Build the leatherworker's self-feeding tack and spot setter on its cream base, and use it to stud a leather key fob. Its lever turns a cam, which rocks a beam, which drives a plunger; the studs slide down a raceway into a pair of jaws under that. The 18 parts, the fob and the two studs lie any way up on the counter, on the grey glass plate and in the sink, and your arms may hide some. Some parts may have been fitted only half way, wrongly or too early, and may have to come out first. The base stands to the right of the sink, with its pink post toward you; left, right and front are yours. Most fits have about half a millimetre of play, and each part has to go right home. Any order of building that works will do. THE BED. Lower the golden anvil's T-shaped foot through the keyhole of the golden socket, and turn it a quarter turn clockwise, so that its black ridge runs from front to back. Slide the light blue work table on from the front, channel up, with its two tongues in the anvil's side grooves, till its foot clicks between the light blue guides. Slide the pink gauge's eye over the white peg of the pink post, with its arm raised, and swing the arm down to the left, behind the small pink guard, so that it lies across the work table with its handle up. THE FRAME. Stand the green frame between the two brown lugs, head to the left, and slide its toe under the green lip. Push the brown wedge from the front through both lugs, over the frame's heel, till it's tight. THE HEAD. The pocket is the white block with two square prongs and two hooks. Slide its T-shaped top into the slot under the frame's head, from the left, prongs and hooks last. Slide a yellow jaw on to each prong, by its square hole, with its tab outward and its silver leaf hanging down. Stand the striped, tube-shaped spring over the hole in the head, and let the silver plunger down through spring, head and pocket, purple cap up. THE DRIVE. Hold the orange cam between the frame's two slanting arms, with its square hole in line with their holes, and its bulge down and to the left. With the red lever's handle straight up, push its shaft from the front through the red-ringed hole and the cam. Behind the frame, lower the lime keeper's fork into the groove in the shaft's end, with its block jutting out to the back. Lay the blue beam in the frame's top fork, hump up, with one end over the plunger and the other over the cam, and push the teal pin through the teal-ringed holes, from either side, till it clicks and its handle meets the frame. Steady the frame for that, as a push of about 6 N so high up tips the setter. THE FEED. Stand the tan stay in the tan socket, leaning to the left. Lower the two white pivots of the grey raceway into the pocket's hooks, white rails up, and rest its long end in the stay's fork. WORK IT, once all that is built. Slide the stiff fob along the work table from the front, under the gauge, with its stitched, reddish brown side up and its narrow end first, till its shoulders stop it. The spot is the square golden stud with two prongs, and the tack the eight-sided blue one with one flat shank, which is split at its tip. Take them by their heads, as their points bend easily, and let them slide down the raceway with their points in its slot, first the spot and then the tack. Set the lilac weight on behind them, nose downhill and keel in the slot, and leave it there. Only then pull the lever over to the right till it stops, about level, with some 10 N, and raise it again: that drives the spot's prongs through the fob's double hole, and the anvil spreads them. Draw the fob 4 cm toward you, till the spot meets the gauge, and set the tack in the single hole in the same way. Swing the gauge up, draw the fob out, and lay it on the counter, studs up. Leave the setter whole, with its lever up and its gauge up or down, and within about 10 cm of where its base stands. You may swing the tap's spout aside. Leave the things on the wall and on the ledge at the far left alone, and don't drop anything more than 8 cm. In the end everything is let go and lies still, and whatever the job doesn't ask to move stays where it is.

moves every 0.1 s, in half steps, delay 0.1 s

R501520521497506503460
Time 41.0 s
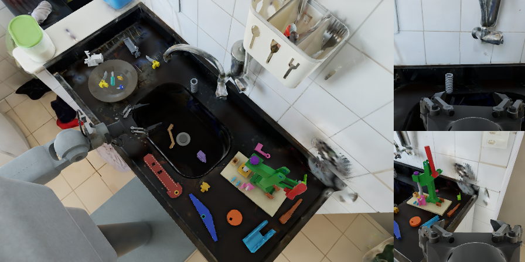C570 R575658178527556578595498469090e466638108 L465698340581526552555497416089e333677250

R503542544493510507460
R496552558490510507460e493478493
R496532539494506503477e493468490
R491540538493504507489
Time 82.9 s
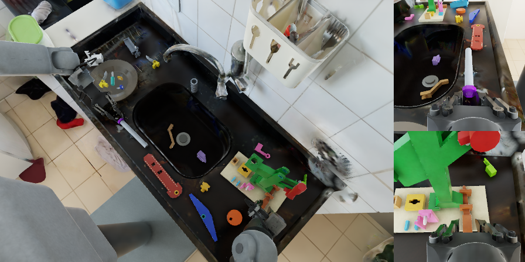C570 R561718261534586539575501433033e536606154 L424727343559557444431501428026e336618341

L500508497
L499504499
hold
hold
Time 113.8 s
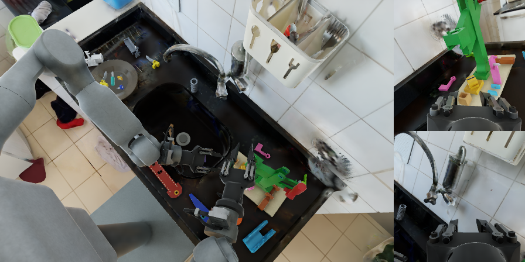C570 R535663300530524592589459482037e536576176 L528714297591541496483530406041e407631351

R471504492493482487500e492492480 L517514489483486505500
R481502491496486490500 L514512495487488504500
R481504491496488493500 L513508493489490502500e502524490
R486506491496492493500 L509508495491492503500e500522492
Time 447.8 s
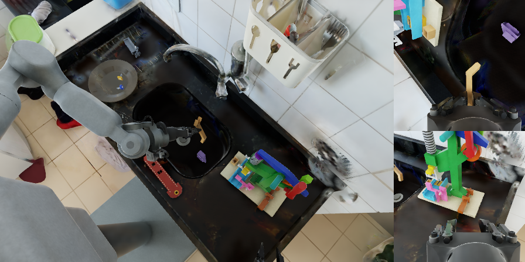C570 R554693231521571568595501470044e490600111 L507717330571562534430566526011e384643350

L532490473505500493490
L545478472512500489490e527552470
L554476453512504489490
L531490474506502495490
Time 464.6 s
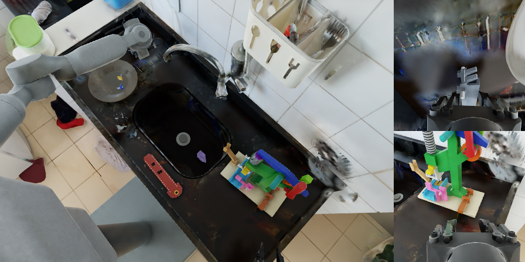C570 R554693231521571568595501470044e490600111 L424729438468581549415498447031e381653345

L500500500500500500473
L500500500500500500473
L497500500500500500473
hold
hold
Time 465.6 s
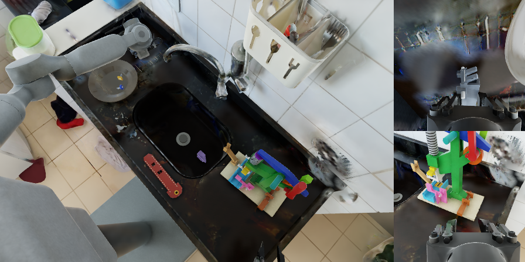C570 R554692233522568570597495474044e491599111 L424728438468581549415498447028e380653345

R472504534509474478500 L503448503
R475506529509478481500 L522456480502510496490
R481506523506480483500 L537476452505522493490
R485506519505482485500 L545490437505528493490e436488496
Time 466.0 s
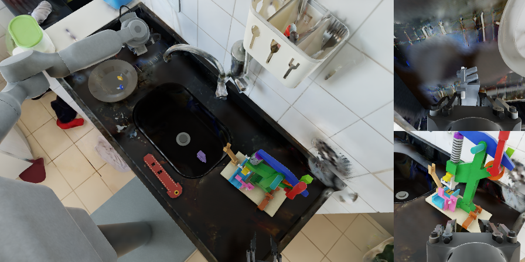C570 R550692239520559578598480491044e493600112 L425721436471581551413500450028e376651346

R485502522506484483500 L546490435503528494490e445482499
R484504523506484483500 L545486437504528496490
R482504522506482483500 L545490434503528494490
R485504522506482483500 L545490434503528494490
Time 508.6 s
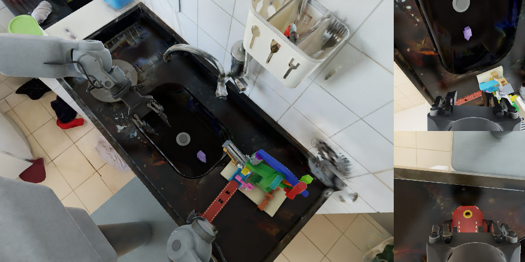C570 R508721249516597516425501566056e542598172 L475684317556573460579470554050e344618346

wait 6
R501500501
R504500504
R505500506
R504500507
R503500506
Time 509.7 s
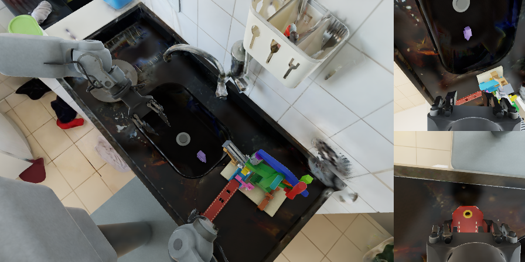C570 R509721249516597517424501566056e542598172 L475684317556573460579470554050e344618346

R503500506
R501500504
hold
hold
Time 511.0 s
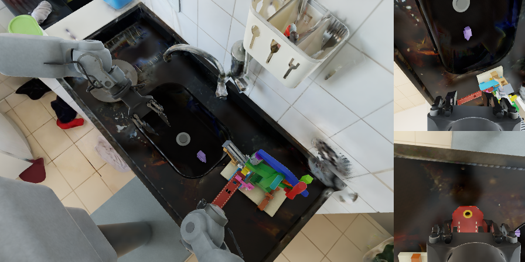C570 R516721258516597517424501565056e542596178 L475684317556573460579470554050e344618346

R523500525
R522502526
R522502526
R520502525
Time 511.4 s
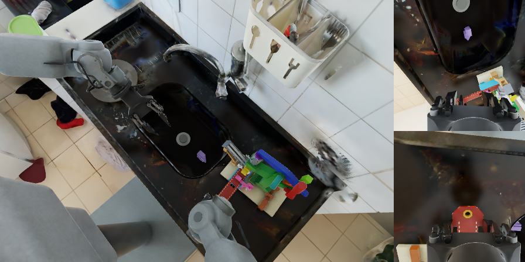C570 R520721263516597517424501565056e543596181 L475684317556573460579470554050e344618346

R520502525501500499490
R522502526
R522502523
R522500526
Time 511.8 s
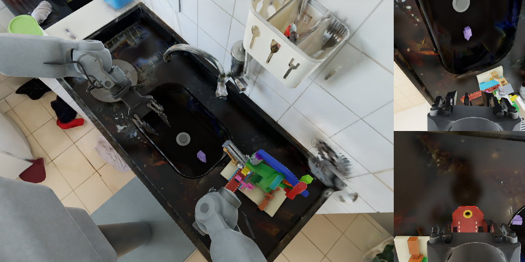C570 R525721267516597517424501565056e543596184 L475684317556573460579470554050e344618346

R520502525
R522502526
R520502525
R520502525
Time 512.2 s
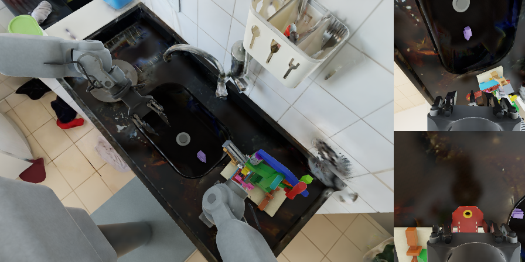C570 R529722272516597517424501565056e543596187 L475684317556573460579470554050e344618346

R514502515501500499490
R511502512
R510502510
R510502510
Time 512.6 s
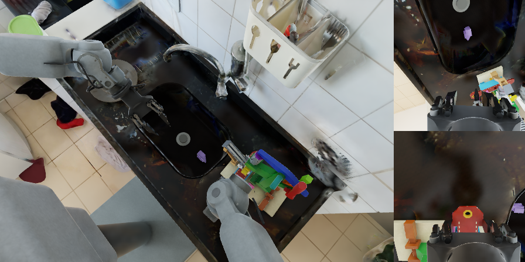C570 R532722276517597518424501565056e543596189 L475684317556573460579470554050e344618346

R508502509
R505502506
R504502504
R503502503
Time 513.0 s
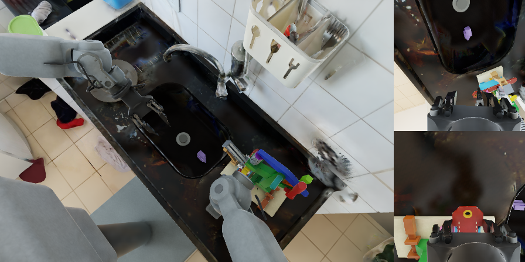C570 R533722278517597518424501565056e543596191 L475684317556573460579470554050e344618346

R504502504
R504502504
R503502503
hold
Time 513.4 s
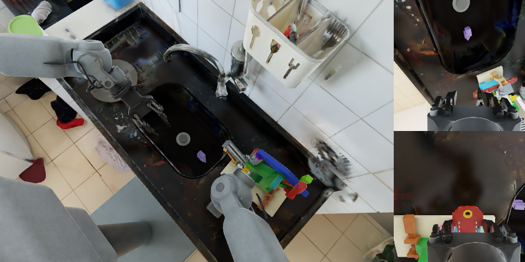C570 R534722278517597518424501565056e543596191 L475684317556573460579470554050e344618346

hold
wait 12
R501502501500500500515
R501502501500500500515
R501502501501500499513
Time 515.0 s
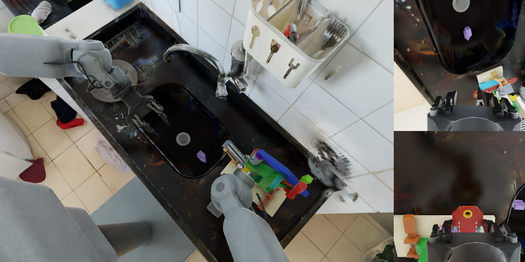C570 R534722278517597518424501565061e543596191 L475684317556573460579470554050e344618346

hold
hold
hold
hold
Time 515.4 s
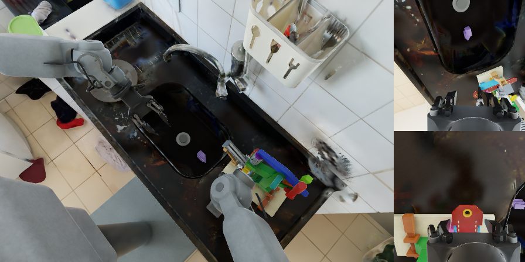C570 R534722278517597518424501565069e543596191 L475684317556573460579470554050e343618345

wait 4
R499486499 L487508518497484500488
R496472496 L473516536496468501488
R493450493 L462524538494462505492
R490434493 L465520533491464505500
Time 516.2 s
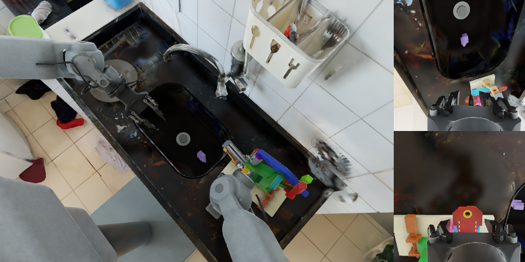C570 R533719277517597518424501565069e543594190 L472686323561572468569471566039e338616342

R496452498 L463520534493466504500
R501478504 L463522537493464504500
R501496501 L463520534493464504500
L463520534493464504500
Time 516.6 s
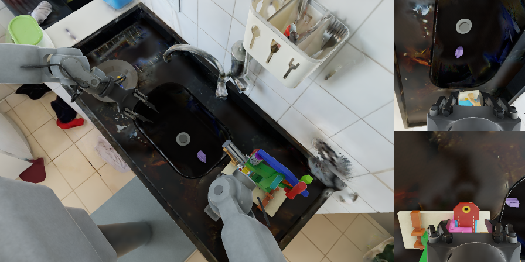C570 R532712276517597518424501565069e542591186 L466689332567572481550476583039e329613336

L465522535493464504500
L463522537491464505500
L463522534490464504500
L465520535493464504500
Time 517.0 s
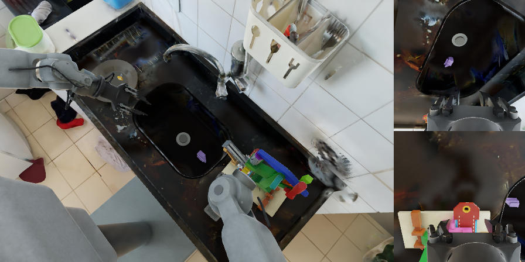C570 R532712276517597518424501565069e542591186 L459693341568573496525482595039e323610331

L463522537493464504500
L465520535493466504500
L463522537493466504500
L465520535493464504500
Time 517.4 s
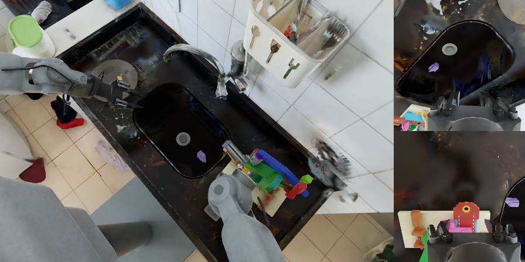C570 R532712276517597518424501565069e542591186 L452696351566574510500487599039e320608327

L465522535493464504500
L466522534493464504500
L465522535493464504500
L465520535491464503500
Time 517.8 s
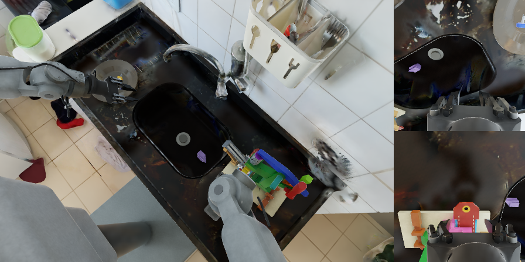C570 R532712277517597518424501565069e542591186 L445700360560577524473491596039e319607326

L466520537491464503500
L467518541493464504500e510496510
L470518541493466504500e512498513
L470518541494466503500
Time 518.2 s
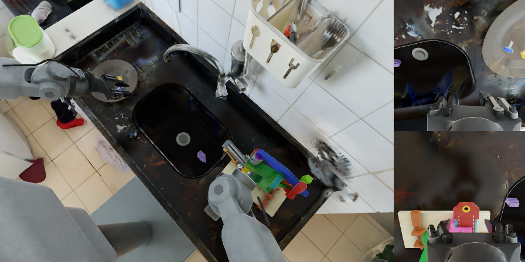C570 R532712277517597518424501565069e542591186 L437704368550580534448496585039e319607327

L467518541494464503500
L467518541493464504500
L469518543493464504500
L471516546494464503500
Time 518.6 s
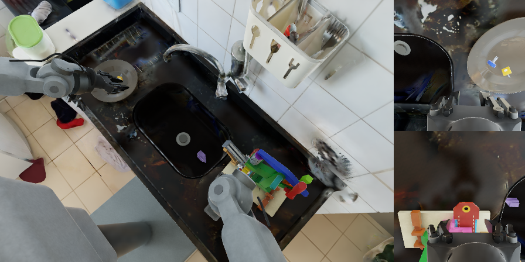C570 R532712277517597518424501565069e542591186 L430708376537583542427498569039e322608329

L471514546494464503500
L471514546494464503500
L486506529499480501500
L488506525499482501500
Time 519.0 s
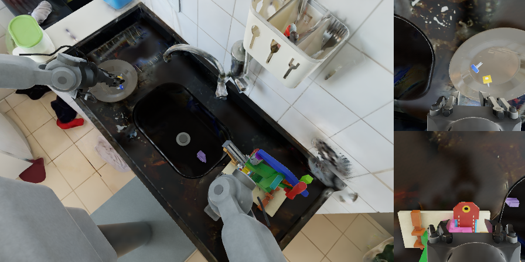C570 R532712277517597518424501565069e542591186 L423711385524586546413499549039e325611333

L483508526497478500500
L483508529497478500500
L492504518499488501500
L497502514499490501500
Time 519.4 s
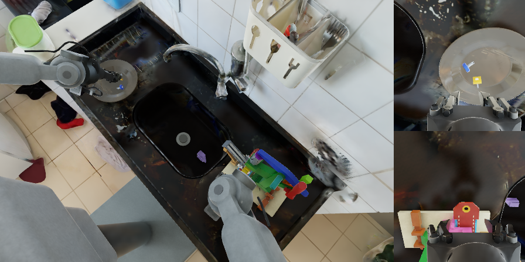C570 R532712277517597518424501565069e542591186 L419713389517587547407499536039e327613334

L494502514497488500500
L494502517499488499500
L497502514500492500500
L498502510500494500500
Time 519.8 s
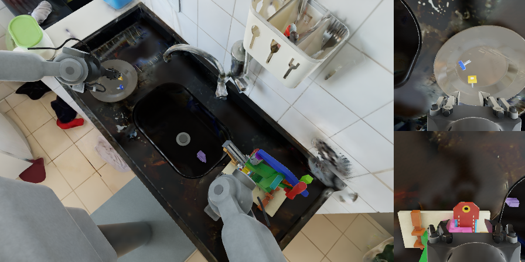C570 R532712277517597518424501565069e542591186 L417714392513587547404499529039e328614336

L498502510500492500500
L495502510499492501500
L498502510497492500500
L500500508
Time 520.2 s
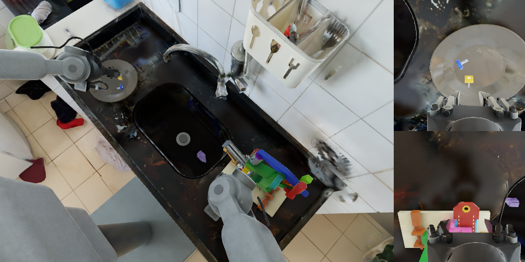C570 R532712277517597518424501565069e542591186 L416715393510588546403498524039e329614336

L504498504
L504498502
L506498500
L504498499
L504498499
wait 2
L502520493504502499500
L500538489507502499500
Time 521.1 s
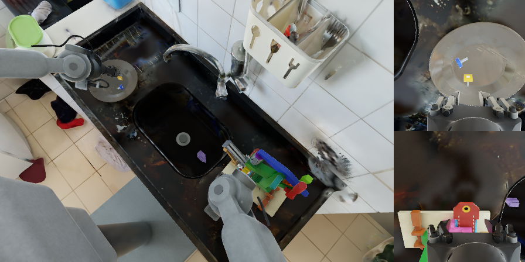C570 R532712277517597518424501565069e542591186 L416715395510588547402499522039e330615337

L492544480504502502500
L495536491
L497532500
L496530504
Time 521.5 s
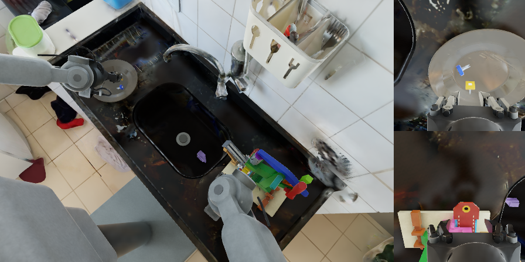C570 R532712277517597518424501565069e542591186 L417721393511586550403499523039e331616338

L494524505501500501500
L496520504
L496518501
L496516504
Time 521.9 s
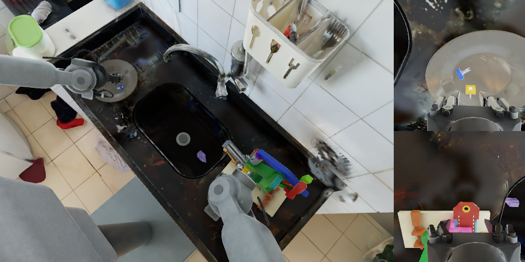C570 R532712277517597518424501565069e542591186 L417725394511585551403499523039e333618339

L497518506
L494516505
L494512503
L494506500
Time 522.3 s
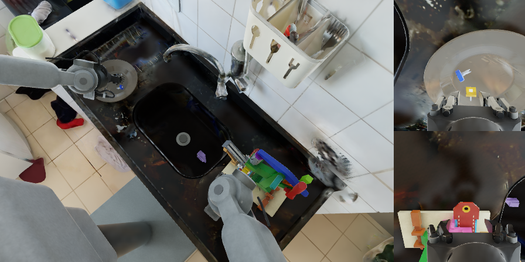C570 R532712277517597518424501565069e542591186 L417727395511586551403499523039e334618340

L496506498
L496504498
L496504498
L496504498
L497502500
hold
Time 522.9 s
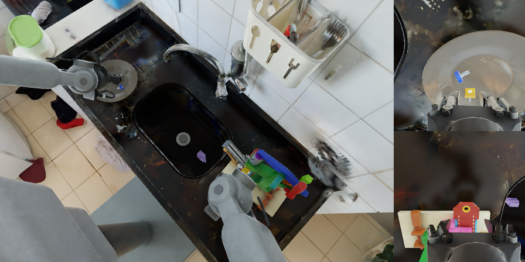C570 R532712277517597518424501565069e542591186 L417728395510586551403498523039e334619340

hold
hold
L500500500500500500461
L500500500500500500461
L500500500500500500474
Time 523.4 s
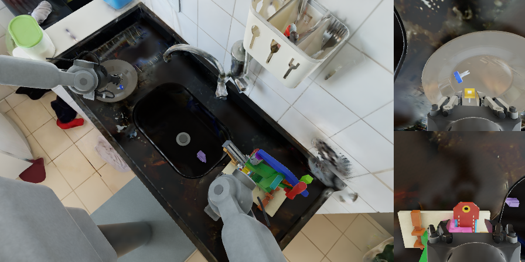C570 R532712277517597518424501565069e542591186 L417728395510586551403498523023e334619340

L500500500500500500482
L500500500500500500482
L500500500500500500482
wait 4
R505496490504514507500 L500492500
R508492482508528514500 L500484500
R514490476509534516500 L503464500
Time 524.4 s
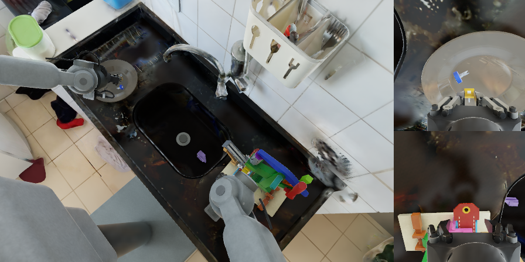C570 R532711275515597519428498570069e542592184 L416728395510586550403498523019e334618340

R514490476511534517500 L506448500
R512490481509530516500 L526448484496494496490
R512492483508526512500 L547458465489490494490
R509492486507524510500 L565462456488490492490
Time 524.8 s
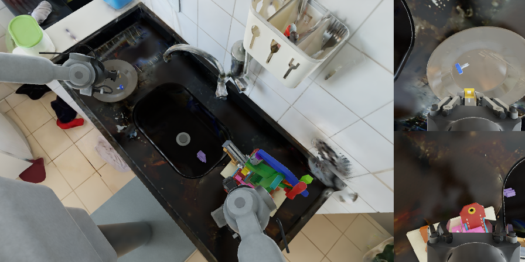C570 R534710271509597522446486583069e541594173 L418720393508587548402499519019e333617339

R505496490504514507500 L543474476495494494490
R507494490505514506500 L541476476493494495490
R508494488507520510500 L544472465489490497490
R508492485508524512500 L565460459488490492490
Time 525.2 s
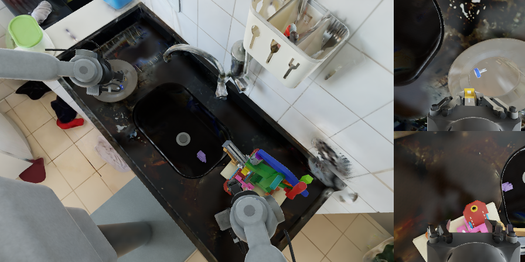C570 R535709269506597524457481588069e540595168 L426715386507590542401502513019e336619341

R507494490505514506500 L541474476495494494490
R506494492505514506500 L539476477493494495490
R505494490507518510500 L544472465489490497490
R508494485508522512500 L562460461488490492490
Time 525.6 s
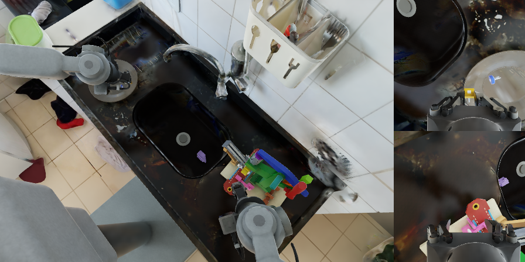C570 R536708267503596527470475592069e539597162 L434710379507593536400506506019e342620344

R507496490504516507500 L538474479493494495490
R507494490504516507500 L538476479493494495490
R508492488507520510500 L544474468490490495490
R510492485508524512500 L559462461489488494490
